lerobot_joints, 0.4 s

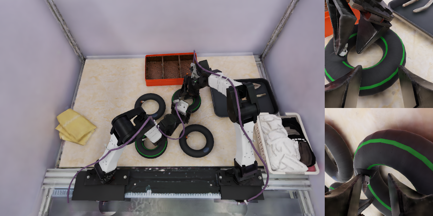R joints 18 127 93 -30 -31 27, 429 -62 49, 19 61 -77, 3 -79 -62, 40. L joints -55 126 47 74 -21 0, 346 -76 61, 83 -55 -8, -55 -83 -2, 56. Camera -160 10 979, 48 4 -88, 1 -100 -4
{"right_j1.pos": 18.0, "right_j2.pos": 126.5, "right_j3.pos": 93.3, "right_j4.pos": -30.0, "right_j5.pos": -30.8, "right_j6.pos": 26.6, "right_grip.pos": 47, "left_j1.pos": -55.4, "left_j2.pos": 125.9, "left_j3.pos": 47.4, "left_j4.pos": 73.8, "left_j5.pos": -21.3, "left_j6.pos": -0.2, "left_grip.pos": 66}

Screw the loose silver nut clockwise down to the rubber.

{"right_j1.pos": 24.0, "right_j2.pos": 120.4, "right_j3.pos": 90.2, "right_j4.pos": -30.0, "right_j5.pos": -26.6, "right_j6.pos": -28.9, "right_grip.pos": 46, "left_j1.pos": -55.2, "left_j2.pos": 126.9, "left_j3.pos": 46.9, "left_j4.pos": 69.5, "left_j5.pos": -21.2, "left_j6.pos": -0.8, "left_grip.pos": 66}
